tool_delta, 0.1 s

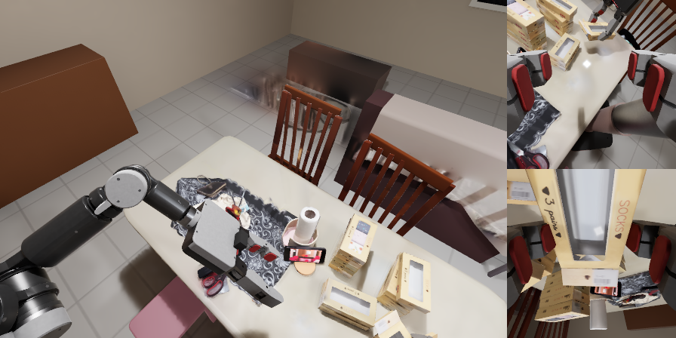R 454 916 76, -21 91 36, -92 -6 -39, 88. L 58 652 205, 71 66 -25, -6 -30 -95, 106. Base. Camera 1048, 0 75 66, 100 0 0

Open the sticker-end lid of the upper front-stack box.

R560478476509508507499 L500500500500500500500 B500500498
